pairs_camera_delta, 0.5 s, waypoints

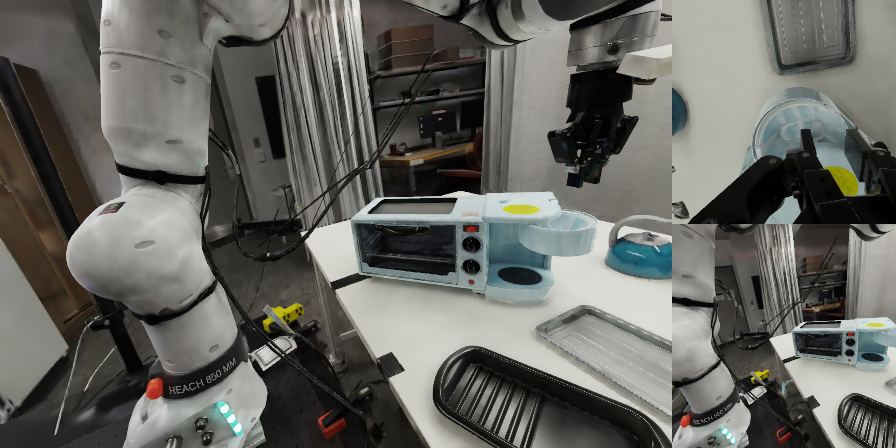R 413 -77 456, 17 91 38, -97 23 -12, 29. Camera 426, -16 -93 -32

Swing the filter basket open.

position x=+34 y=-22 z=+39 rotation rx=+2.1 ry=+8.0 rz=+4.3 grip=+1
